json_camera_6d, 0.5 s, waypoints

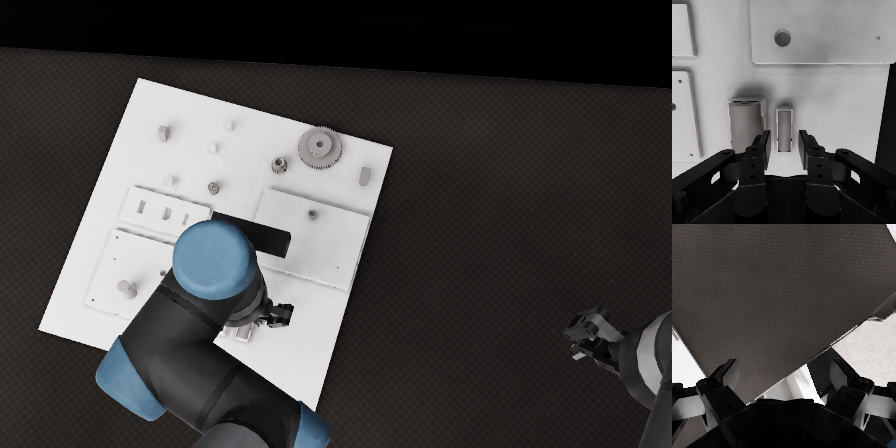R 270 150 791, 1 29 96, 75 63 -20, 85. L -116 113 1061, 0 28 96, 96 27 -8, 27. Camera 1111, 0 -28 -96
{"right": {"position": [0.270, 0.150, 0.791], "rotation": [0.663, -0.717, 0.215, 0.748, 0.632, -0.202], "gripper": 0.085}, "left": {"position": [-0.116, 0.113, 1.061], "rotation": [0.276, -0.922, 0.273, 0.961, 0.266, -0.076], "gripper": 0.027}}

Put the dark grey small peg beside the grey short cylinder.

{"right": {"position": [0.270, 0.150, 0.791], "rotation": [0.663, -0.717, 0.215, 0.748, 0.632, -0.202], "gripper": 0.085}, "left": {"position": [-0.030, -0.024, 1.100], "rotation": [0.276, -0.921, 0.275, 0.961, 0.266, -0.075], "gripper": 0.027}}
